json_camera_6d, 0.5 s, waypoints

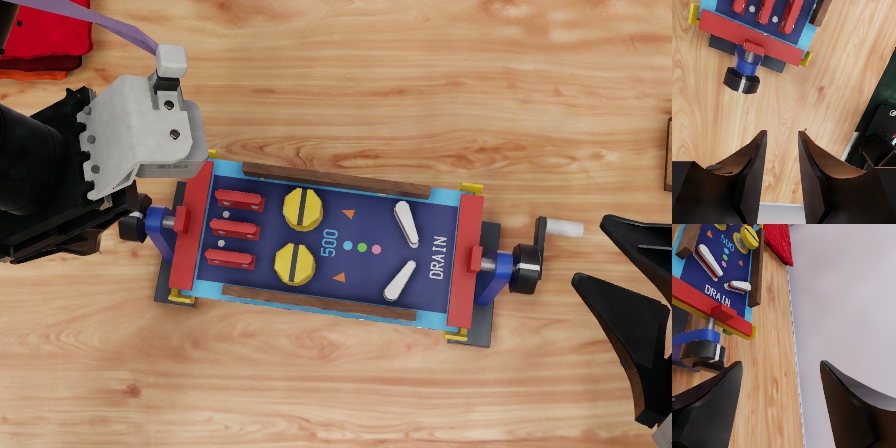R 202 31 554, -93 -32 21, 6 -66 -75, 64. L -182 0 536, 40 24 89, 24 91 -35, 25. Camera 755, 0 -24 -97
{"right": {"position": [0.202, 0.031, 0.554], "rotation": [-0.374, 0.678, -0.633, 0.063, -0.662, -0.747], "gripper": 0.064}, "left": {"position": [-0.182, 0.000, 0.536], "rotation": [0.885, -0.351, -0.305, 0.238, 0.906, -0.350], "gripper": 0.025}}

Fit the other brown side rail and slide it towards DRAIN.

{"done": true}
